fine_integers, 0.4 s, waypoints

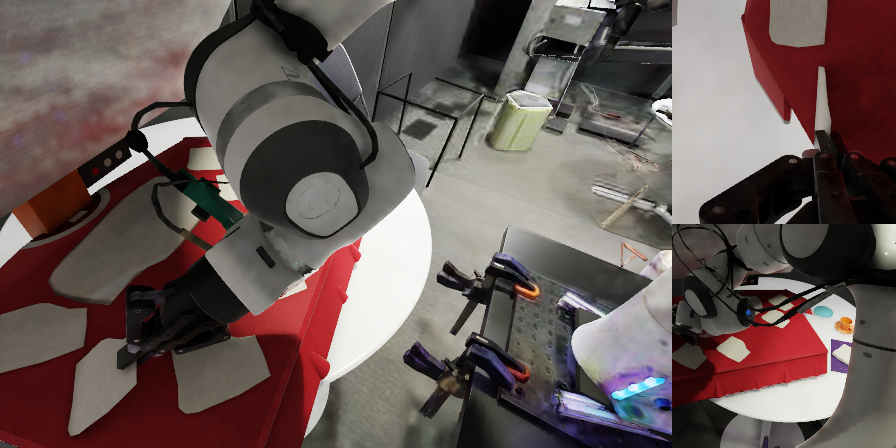R 564 393 162, 49 65 -58, -36 -46 -81, 2. Camera 327 446 526, 29 -67 -69, -87 -48 10
56393,39284,16150,-20973,7186,-3543,160

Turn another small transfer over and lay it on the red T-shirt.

57248,39542,16349,-20827,7218,-3664,0
